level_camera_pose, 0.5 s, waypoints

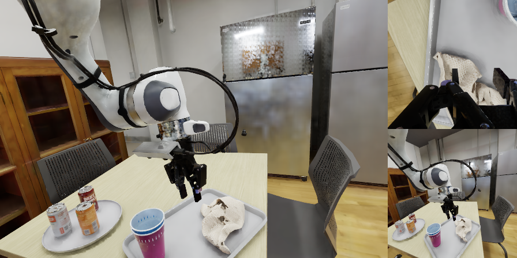R -45 315 489, 9 99 -11, -77 14 62, 48. Camera 490, -3 25 97, 99 11 0
R489579372509599489423514562048

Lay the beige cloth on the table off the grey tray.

R508584370501600499406502535048
